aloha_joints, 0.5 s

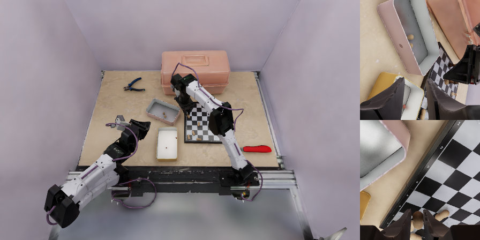R joints 36 141 136 -82 1 7, 365 -36 78, 4 2 -100, 48 -88 0, 14. L joints -34 39 20 -8 -26 -75, 255 180 142, 90 -9 -43, 33 -50 80, 28. Camera -161 12 962, 48 -1 -88, -1 -100 1
[-0.602, 0.688, 0.350, -0.138, -0.461, -1.305, 0.31, 0.626, 2.454, 2.379, -1.432, 0.016, 0.126, 0.16]

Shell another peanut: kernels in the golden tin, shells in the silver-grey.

[-1.242, 1.222, 0.192, 0.641, -1.081, -1.858, 0.54, 0.584, 2.002, 1.775, -1.056, -0.249, 0.696, 0.13]
